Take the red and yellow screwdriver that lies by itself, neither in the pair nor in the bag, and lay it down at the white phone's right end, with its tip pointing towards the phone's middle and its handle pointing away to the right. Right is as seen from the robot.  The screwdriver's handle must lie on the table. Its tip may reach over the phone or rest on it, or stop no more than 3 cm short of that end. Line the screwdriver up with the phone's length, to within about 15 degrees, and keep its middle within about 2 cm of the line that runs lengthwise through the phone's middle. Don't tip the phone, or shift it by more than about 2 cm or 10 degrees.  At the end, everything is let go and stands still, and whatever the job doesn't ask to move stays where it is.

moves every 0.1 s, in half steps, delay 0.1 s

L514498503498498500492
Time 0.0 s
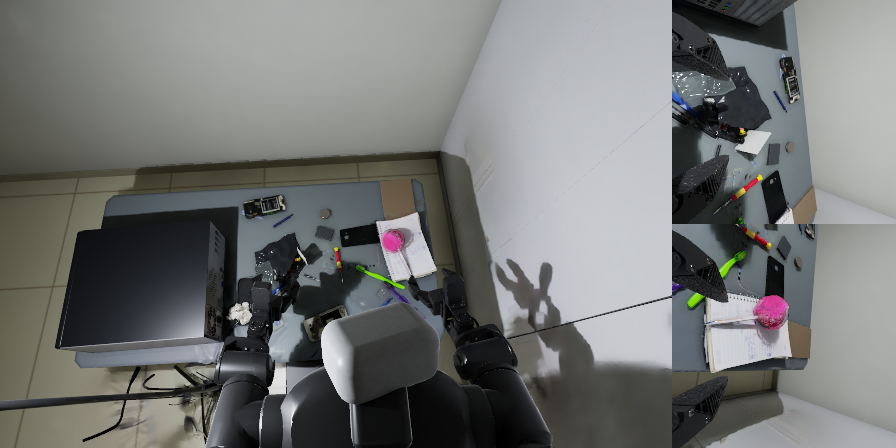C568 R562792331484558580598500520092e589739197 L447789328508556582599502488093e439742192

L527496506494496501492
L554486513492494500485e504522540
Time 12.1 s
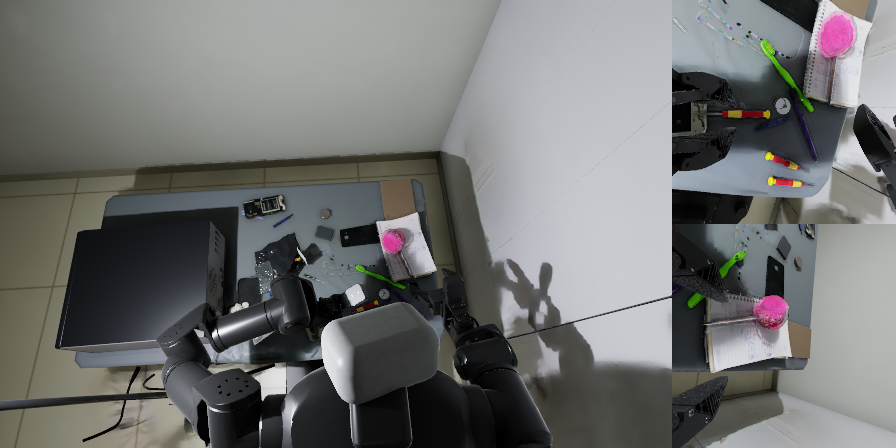C568 R562792331484558580598500520092e589739197 L509802301549585519538499408026e406729263

L476454497
L486478499
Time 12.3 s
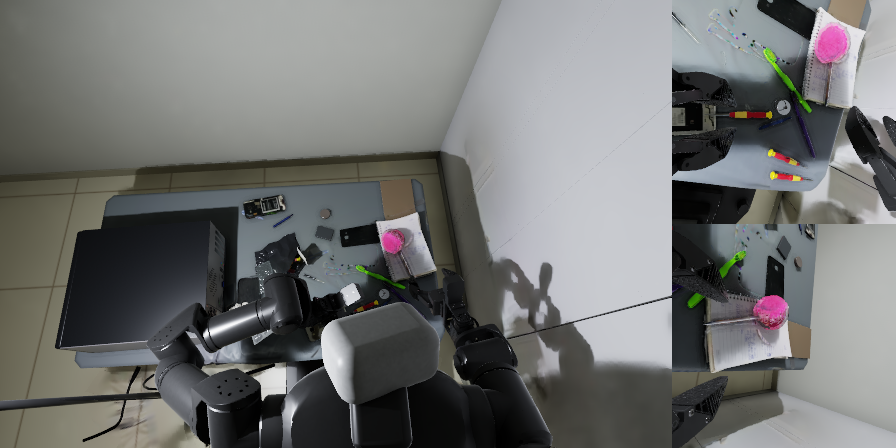C568 R562792331484558580598500520092e589739197 L506797301549585520538499408026e404727262

L496492501
hold
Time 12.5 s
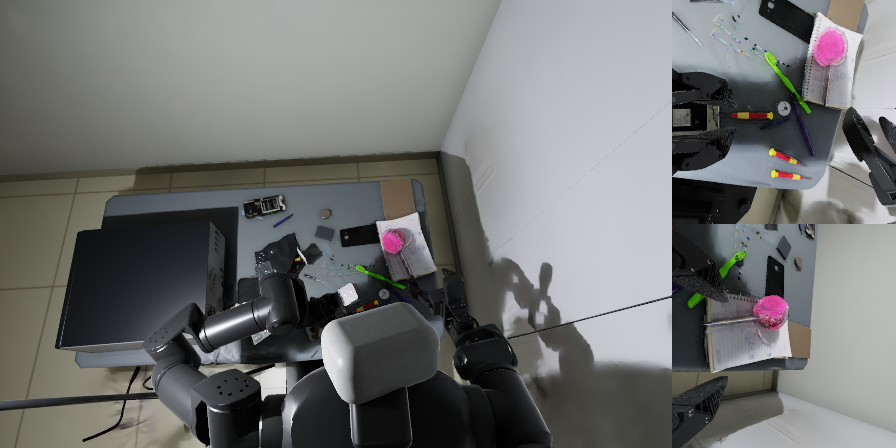C568 R562792331484558580598500520092e589739197 L505795301549585520538500408026e403726262

hold
hold
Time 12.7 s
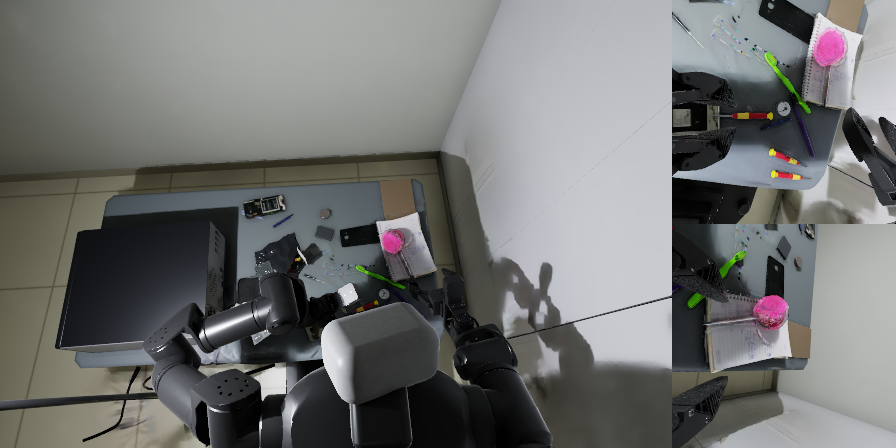C568 R562792331484558580598500520092e589739197 L505795301549585520538500408026e402726262

hold
hold
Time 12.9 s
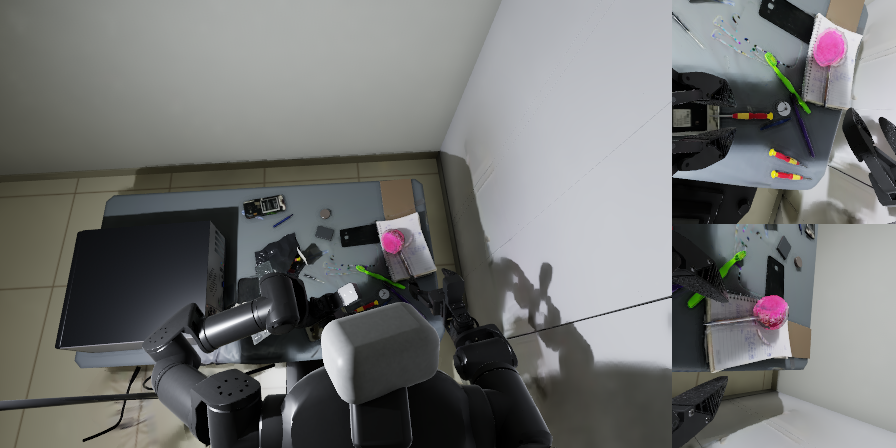C568 R562792331484558580598500520092e589739197 L505795301549585520538500408026e402726262

hold
hold
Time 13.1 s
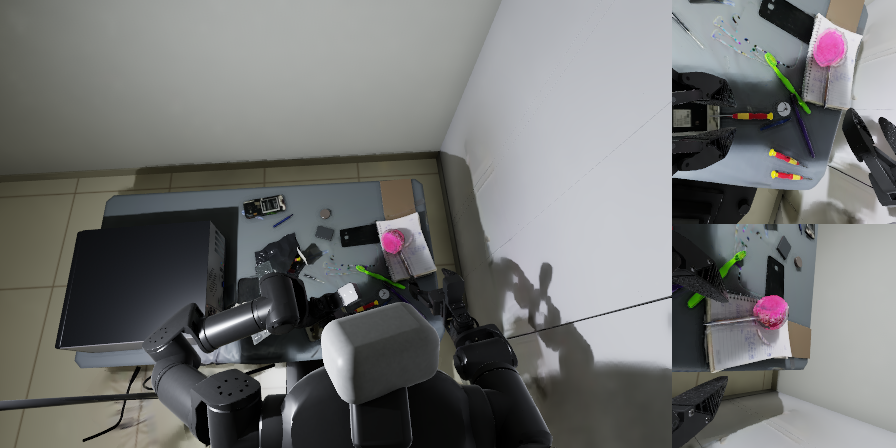C568 R562792331484558580598500520092e589739197 L505795301549585520538500408026e402726262

hold
hold
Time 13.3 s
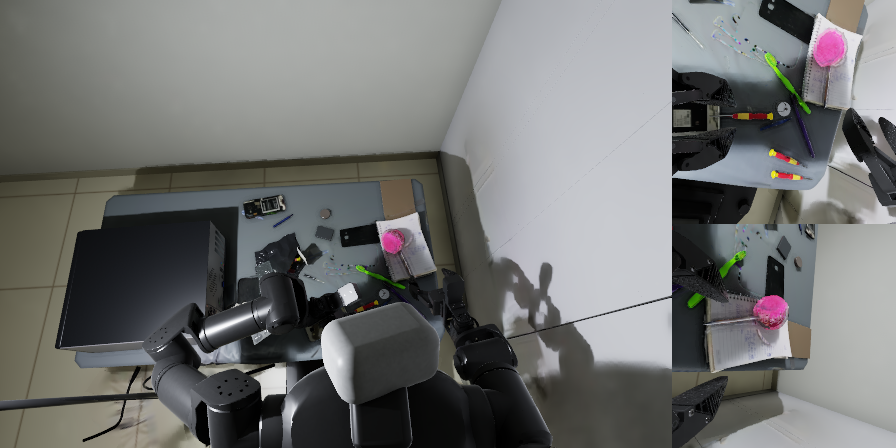C568 R562792331484558580598500520092e589739197 L505795301549585520538500408026e402726262

hold
hold
